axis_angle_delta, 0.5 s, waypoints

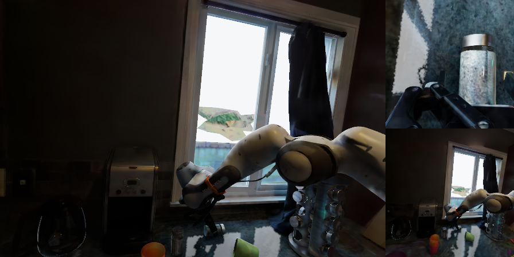R 696 36 25, -12 -47 -88, -97 26 0, 78. Camera 47 586 563, 85 -52 -10, -51 -85 8

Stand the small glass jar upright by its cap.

position: -0.7 -1.7 0.9; rotation: 0.97 -0.24 0.00 27.9; gripper: 7.8
